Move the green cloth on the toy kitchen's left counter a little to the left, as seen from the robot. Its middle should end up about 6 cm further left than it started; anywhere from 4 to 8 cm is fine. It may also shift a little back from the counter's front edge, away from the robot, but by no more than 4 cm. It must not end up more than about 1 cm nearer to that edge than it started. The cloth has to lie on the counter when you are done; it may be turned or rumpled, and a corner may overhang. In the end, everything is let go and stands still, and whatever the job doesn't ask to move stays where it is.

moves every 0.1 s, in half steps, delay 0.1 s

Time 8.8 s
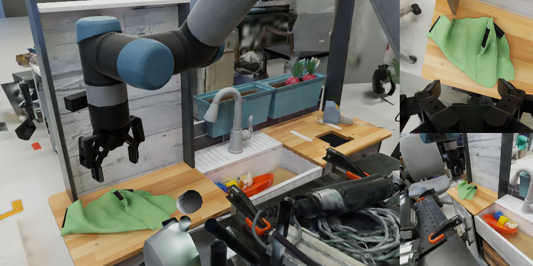C527 R455600400500600500562500578084

hold
hold
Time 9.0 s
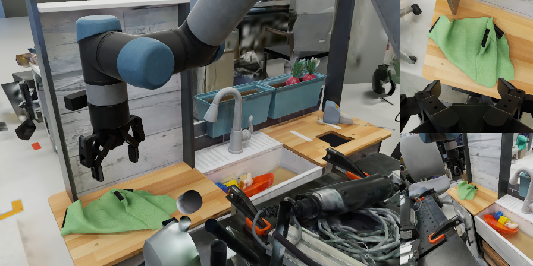C527 R455600400500600500562500578084

hold
hold
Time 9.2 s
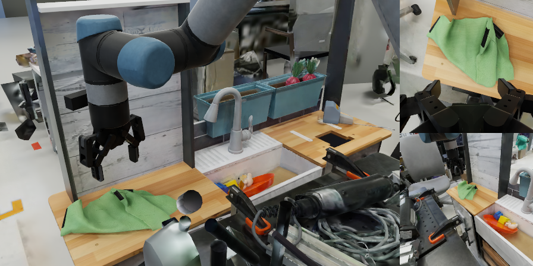C527 R455600400500600500562500578084

hold
hold
